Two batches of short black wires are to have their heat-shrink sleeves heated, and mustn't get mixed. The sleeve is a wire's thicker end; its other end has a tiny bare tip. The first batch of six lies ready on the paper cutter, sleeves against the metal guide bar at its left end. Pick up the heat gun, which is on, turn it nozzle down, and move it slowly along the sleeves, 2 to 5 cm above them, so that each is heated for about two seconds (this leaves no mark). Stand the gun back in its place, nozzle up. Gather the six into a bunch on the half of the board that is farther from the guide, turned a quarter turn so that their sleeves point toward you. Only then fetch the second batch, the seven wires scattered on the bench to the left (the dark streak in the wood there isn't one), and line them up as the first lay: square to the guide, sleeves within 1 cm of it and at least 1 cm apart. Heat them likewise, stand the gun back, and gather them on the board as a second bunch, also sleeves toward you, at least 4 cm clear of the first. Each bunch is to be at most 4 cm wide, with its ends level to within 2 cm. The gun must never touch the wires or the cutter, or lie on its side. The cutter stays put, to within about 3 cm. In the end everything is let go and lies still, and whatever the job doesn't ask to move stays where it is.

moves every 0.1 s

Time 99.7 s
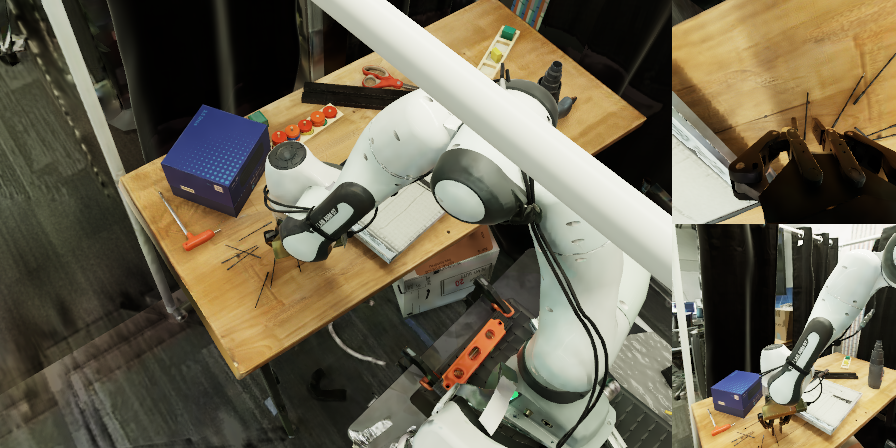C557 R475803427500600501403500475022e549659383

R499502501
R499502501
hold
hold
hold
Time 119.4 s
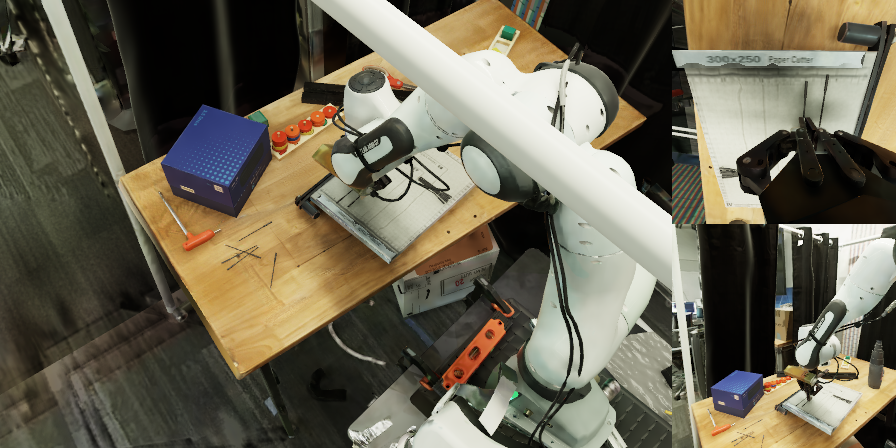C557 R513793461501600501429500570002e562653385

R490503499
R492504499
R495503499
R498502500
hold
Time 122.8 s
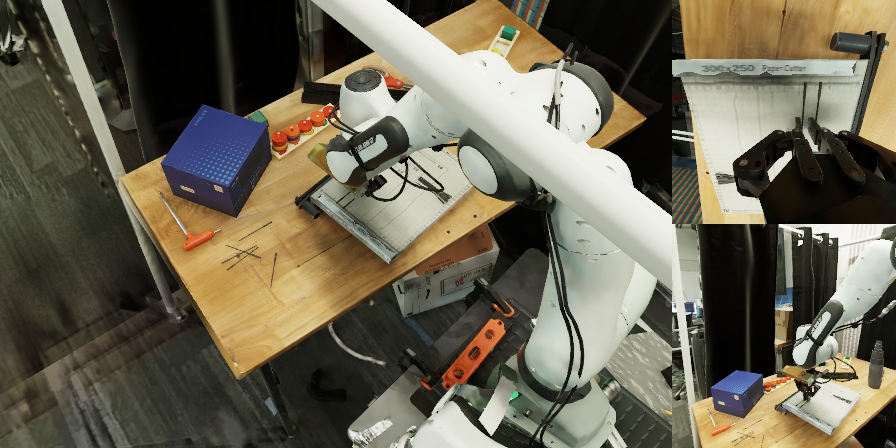C557 R510794461500600500429500571011e561654386

R457468460501485500500
R446474449501481500500
R441487443501478499511
R441497442501477498511
R442502445501477498509
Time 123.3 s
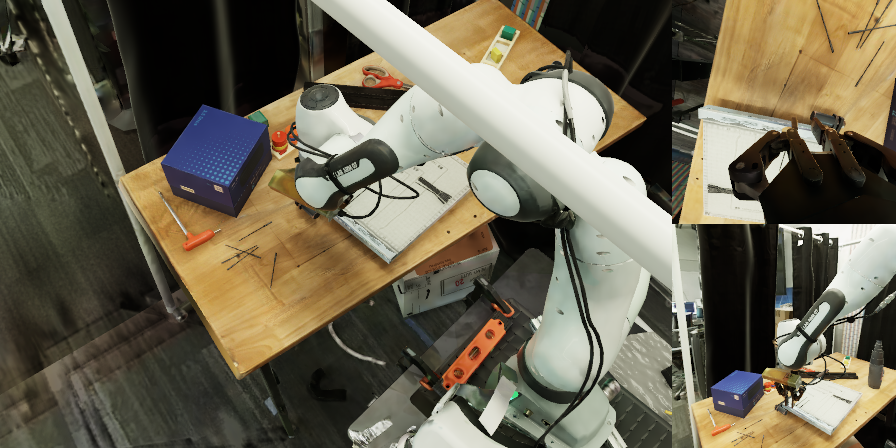C557 R487785439499600499414499550022e560651377

R441503448502477498500
R439505453502477499500
R437510455502476499500
R447528466502478498500
R458544477502480498500
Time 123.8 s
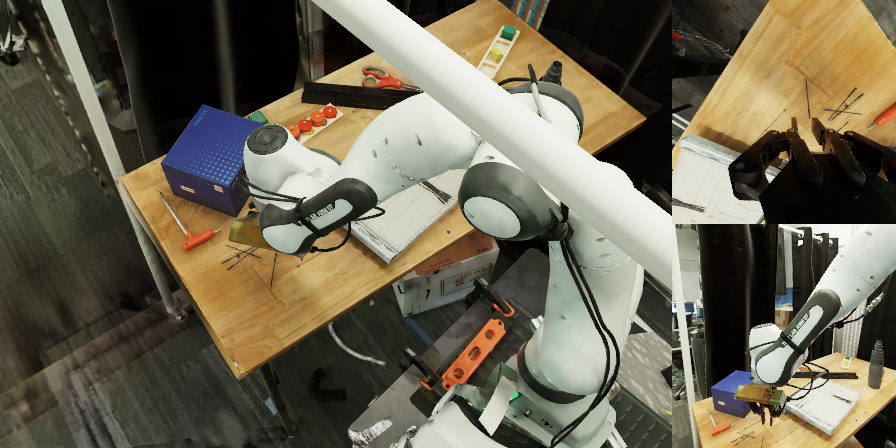C557 R468785419498600499403499526022e555652373

R473552493502484498500
R482553504502487499500
R487546511502491500500
R489537511502494501500
R489524511502496502500
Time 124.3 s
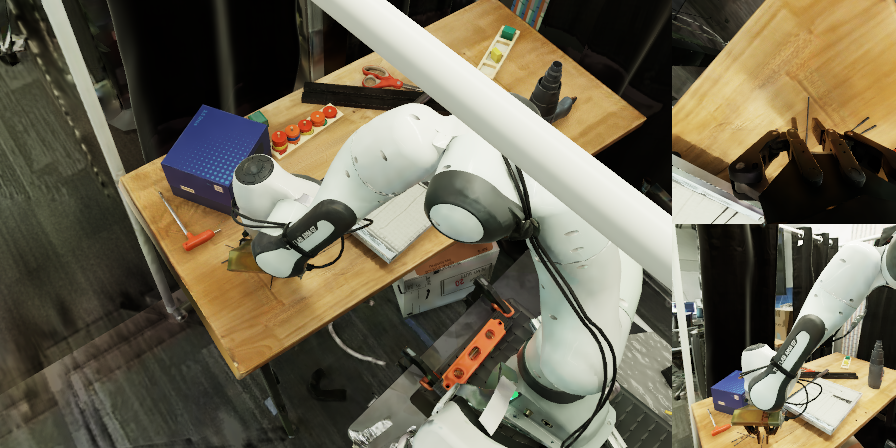C557 R464800415502600498401502511022e545660377

R490515511503498502500
R491509510503498502500
R491507509503499502500
R492506509
R493507508
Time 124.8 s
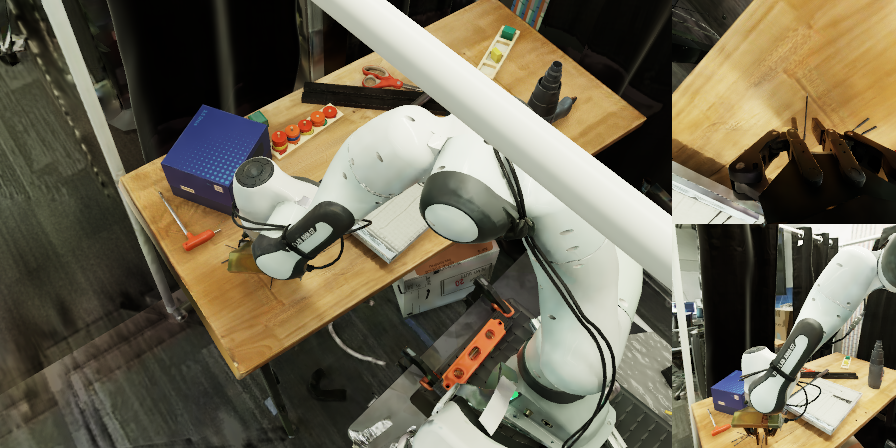C557 R463802416500600499400500510022e544661377

R494507507
R496506505
R497504503
R499502502
R499499500
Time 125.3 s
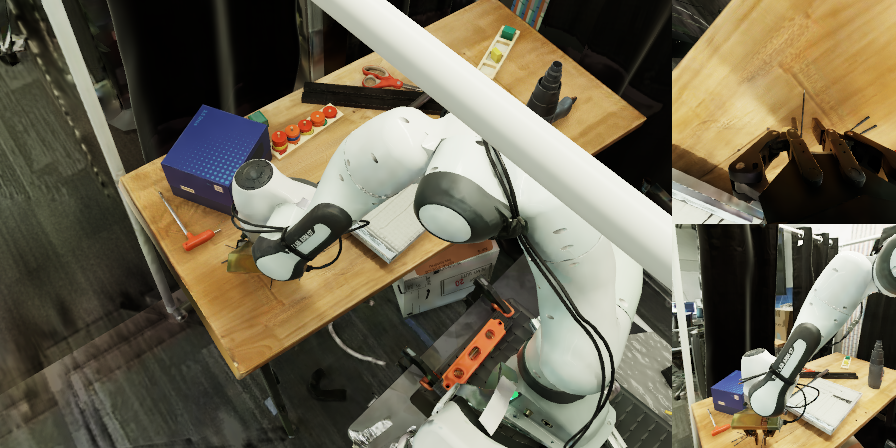C557 R461804417500600501400499509022e542663378

R500498500
R501498499
R501498499
R502499499
R502499499
R502499499
R502499499
R502499499
R502499499
R502499499
R502499499
R502499499
R502499499
R502499499
R502501499
R501503500
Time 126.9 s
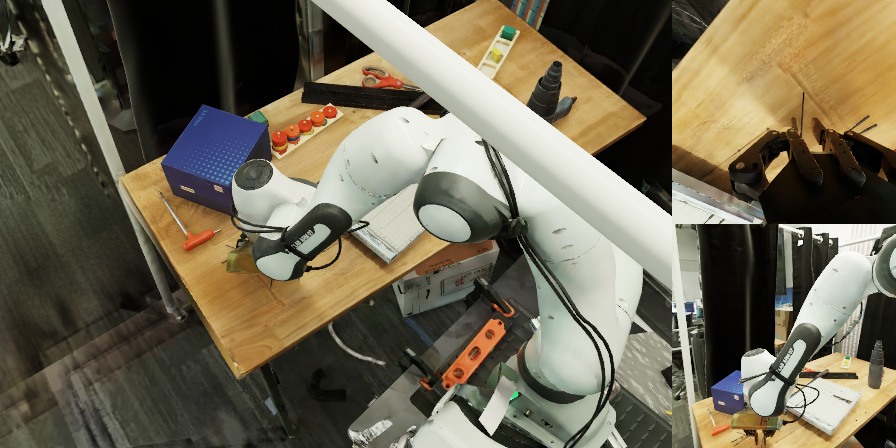C557 R461804417500600501400500510022e542663379

R501504500
R500505500
R499506500
R498506501
R498507501
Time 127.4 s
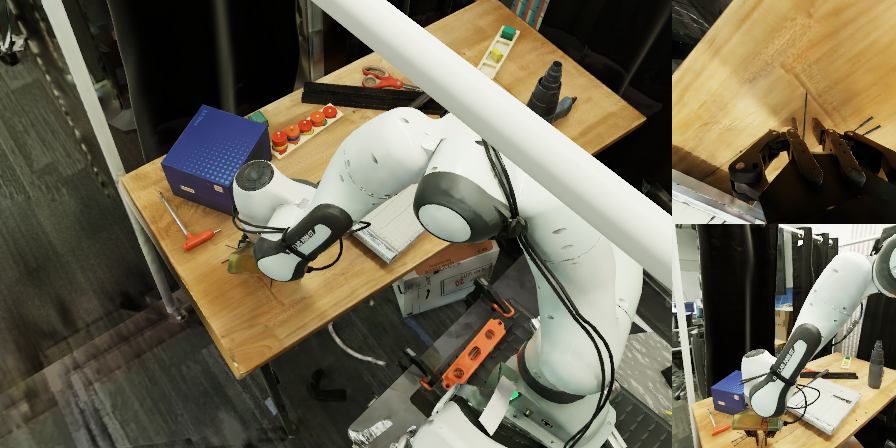C557 R462805417500600500400500510022e542663379

R497507501
R497508501
R496509501
R496509502
R496510502
R495510502
R495510502
R495510502
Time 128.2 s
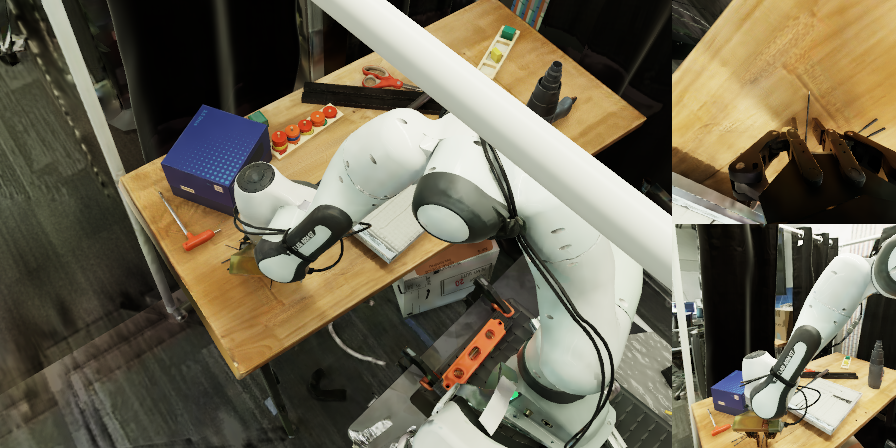C557 R463806417501600500400500510022e542663379

R495510502
R495510502
R495509502
R495509502
R495509502
R495509502
R496509502
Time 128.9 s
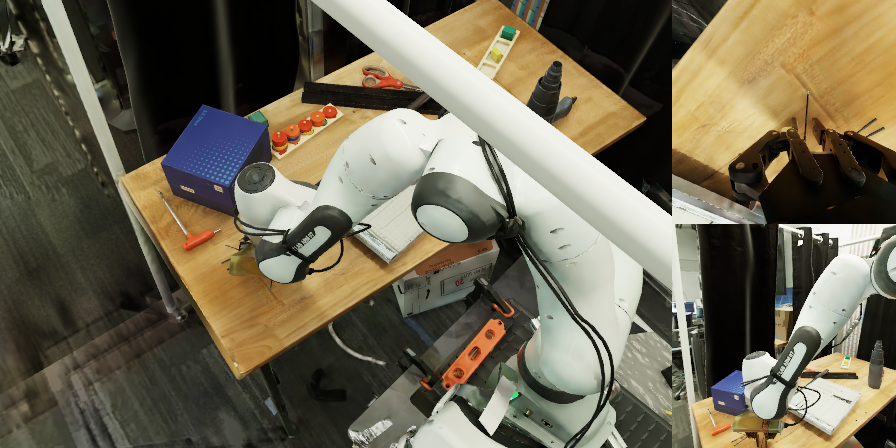C557 R462806417500600500400500510022e542664379

R500500500
hold
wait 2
R500500500500500500478
R500500500500500500478
R501500500500500500481
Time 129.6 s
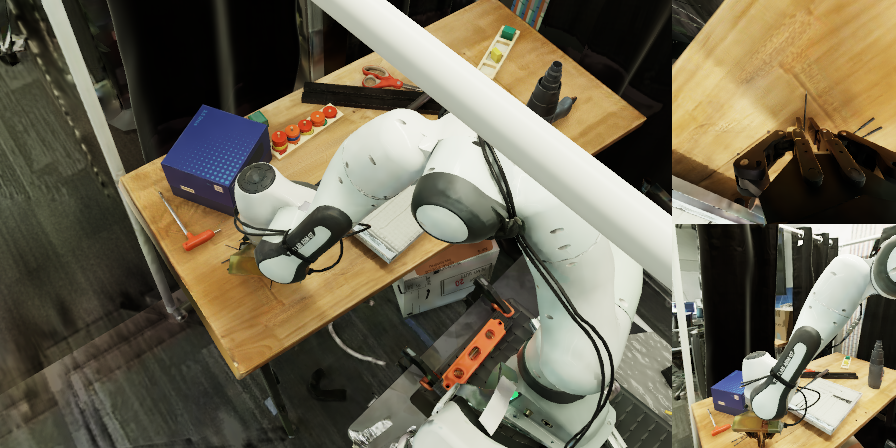C557 R462806417499600501400499510009e541664379

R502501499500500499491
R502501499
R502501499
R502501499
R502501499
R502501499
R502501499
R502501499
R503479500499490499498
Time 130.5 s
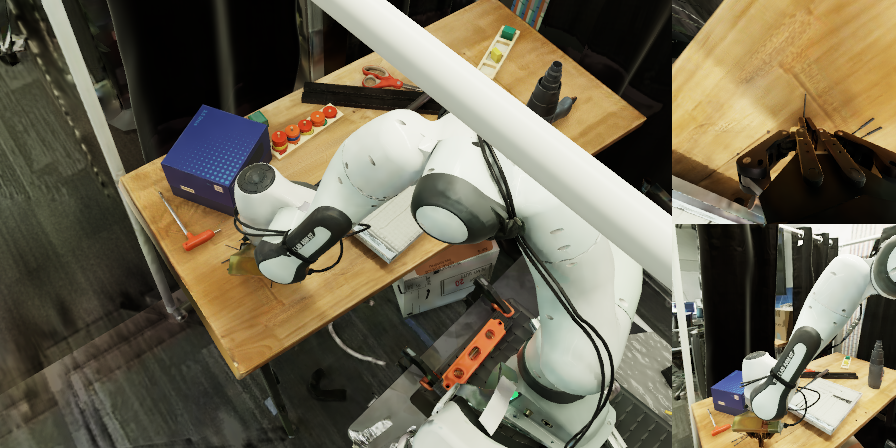C557 R462806417499600501400499510002e541664379

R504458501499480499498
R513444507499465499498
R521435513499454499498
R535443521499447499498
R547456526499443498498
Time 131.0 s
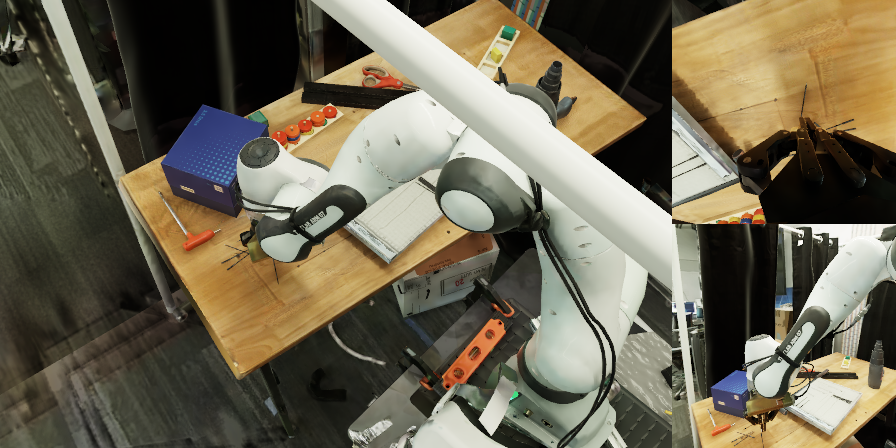C557 R463794422499600501405499469000e549658379

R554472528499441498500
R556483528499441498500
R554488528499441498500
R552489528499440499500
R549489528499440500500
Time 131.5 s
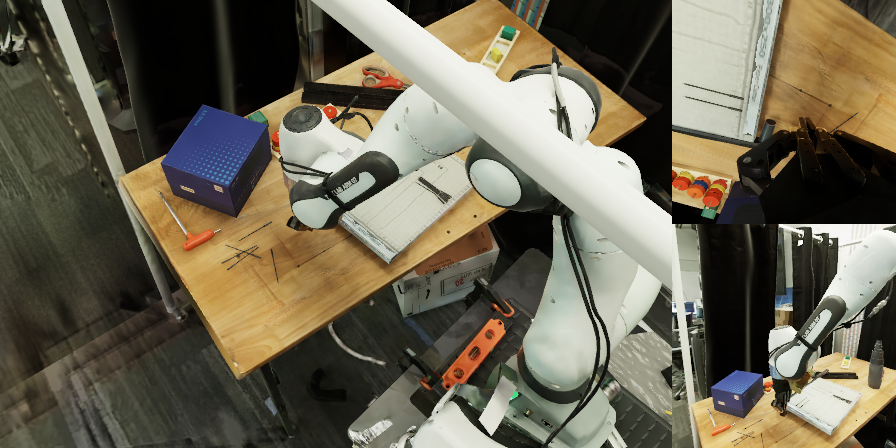C557 R484790436501600500456500410000e561653383

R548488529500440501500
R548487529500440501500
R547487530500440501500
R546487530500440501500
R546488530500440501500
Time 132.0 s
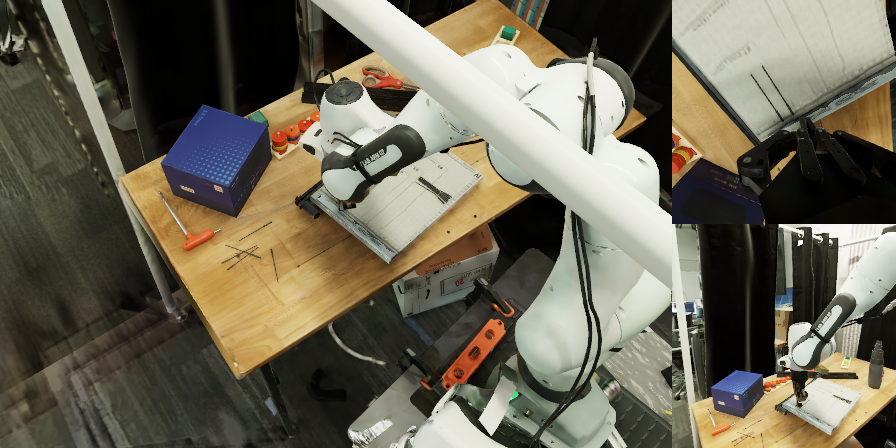C557 R501790449501600499529499404000e569651387

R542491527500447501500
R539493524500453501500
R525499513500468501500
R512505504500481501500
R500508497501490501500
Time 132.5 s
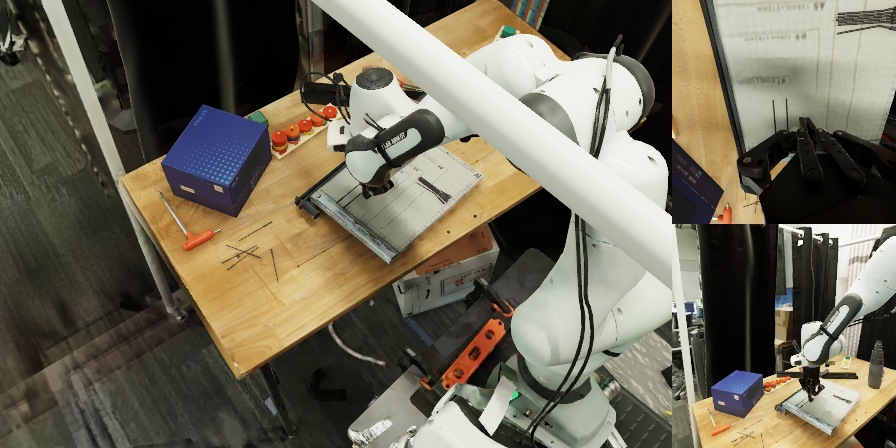C557 R513791457501600499567499425000e574651390

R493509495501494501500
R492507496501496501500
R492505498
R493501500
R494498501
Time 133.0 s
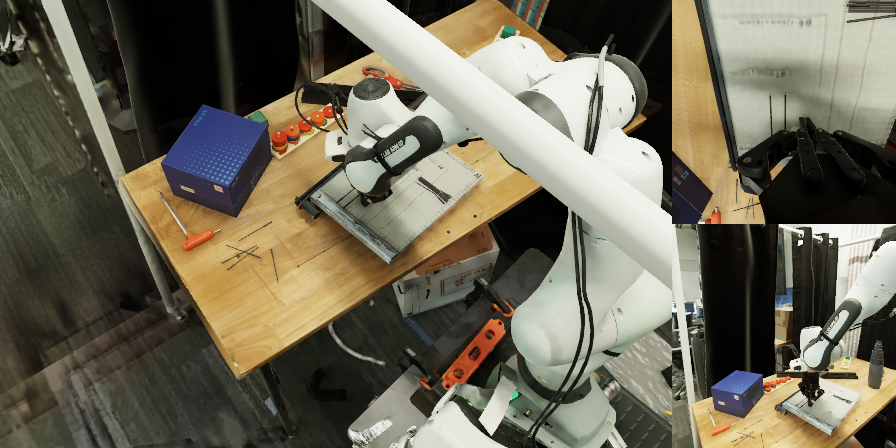C557 R512795455501600499570498429000e573652392

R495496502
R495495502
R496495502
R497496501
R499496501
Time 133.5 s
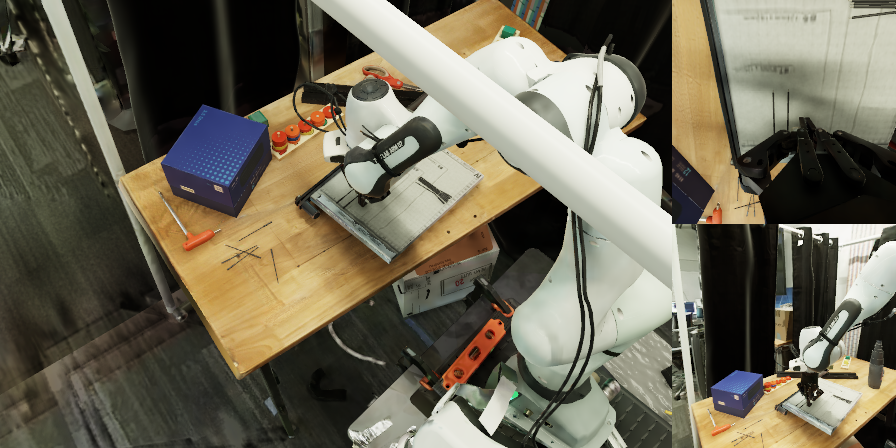C557 R511795455500600500570500429000e573653392

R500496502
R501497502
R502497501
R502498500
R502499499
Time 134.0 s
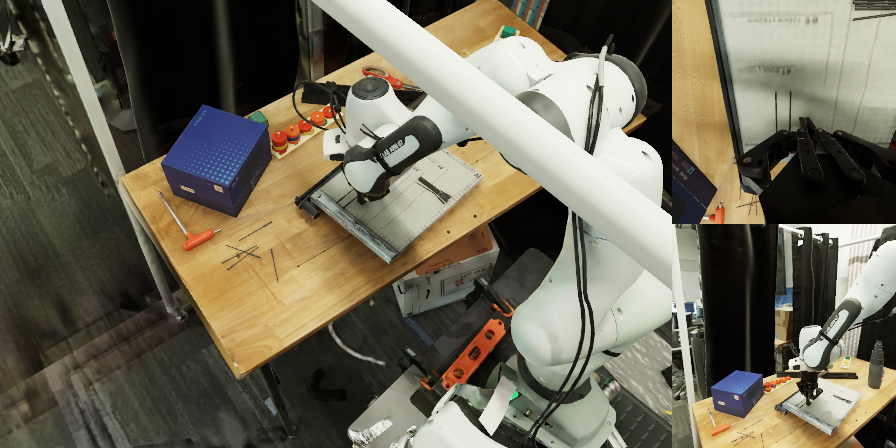C557 R510794456500600500570500429000e573652391

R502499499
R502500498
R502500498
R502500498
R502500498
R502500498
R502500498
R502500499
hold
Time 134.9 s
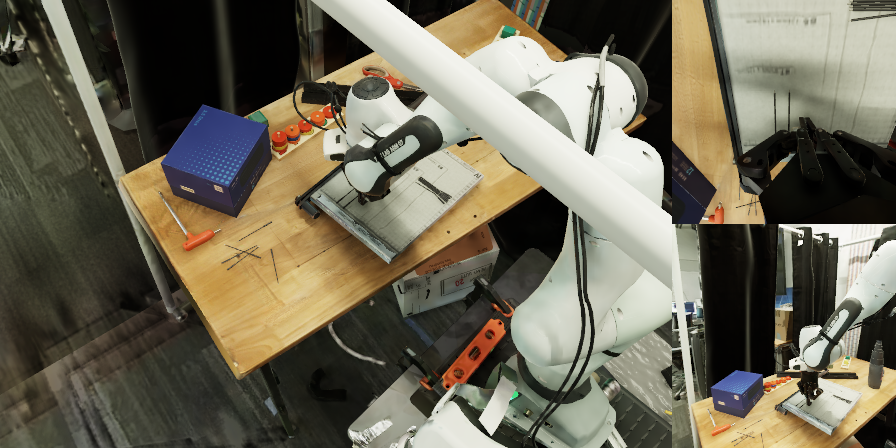C557 R511794455500600500570500429000e573652391

hold
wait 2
R489484493500511500500
R479468485500522500500
R464468475500537501500
R451474466500547501500
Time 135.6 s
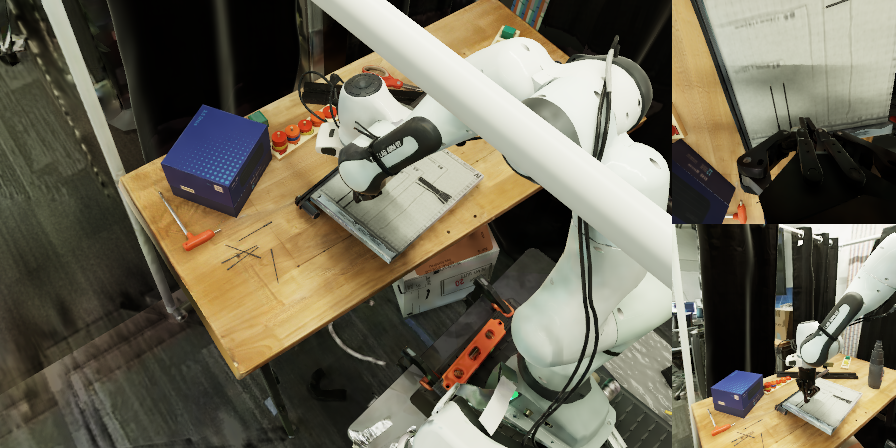C557 R508789453501600501557500418000e573650388

R444485460499553502500
R442495459498556502500
R442501462498557502522
R443502466498558501522
R442504467498558501519
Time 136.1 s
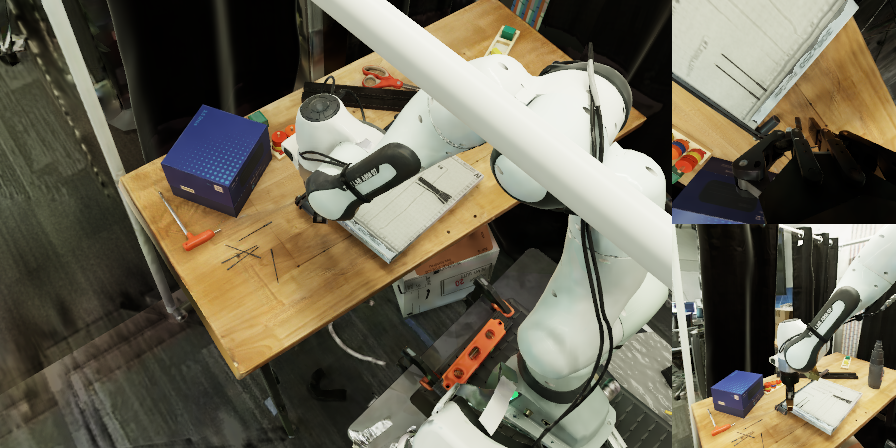C557 R487784436501600502485502401016e566649380

R440506468498558501510
R440511468498558501500
R439515469498558501500
R448530475498558501500
R456544481498557501500
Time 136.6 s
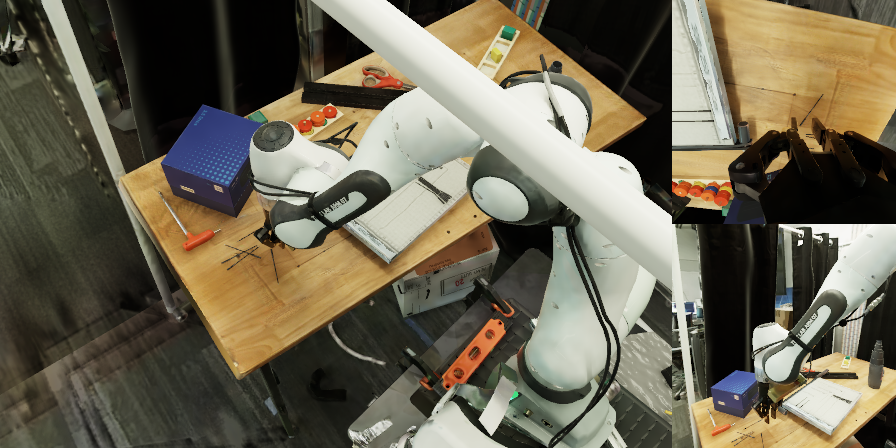C557 R470784423500600502427501431022e558652378

R470552491498550500500
R478555499498543501500
R484548505499530501500
R486541506499519502500
R487528505499510502500
